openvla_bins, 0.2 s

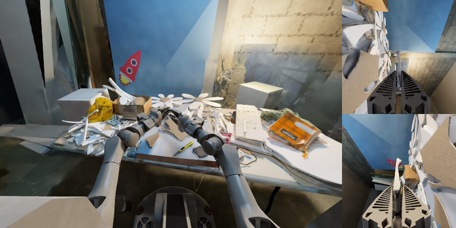R -2 -8 762, -57 -43 70, 0 85 52, 31. L -16 -32 797, 57 -42 71, 0 -86 -51, 15. Base. Camera 601, 0 -86 -51

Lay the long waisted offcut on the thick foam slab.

129 125 129 128 128 128 53 128 128 128 128 128 128 22 128 128 128
